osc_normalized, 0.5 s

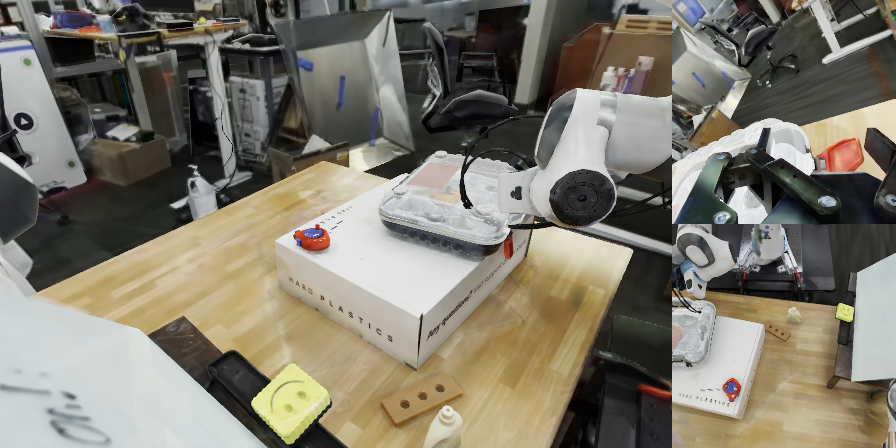R 352 -402 179, 21 -91 -35, -85 1 -53, 82. Camera 276 455 538, 47 -73 -50, -85 -53 -3

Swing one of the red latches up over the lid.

[0.038, 0.021, 0.052, 0.007, 0.125, 0.005, -0.50]
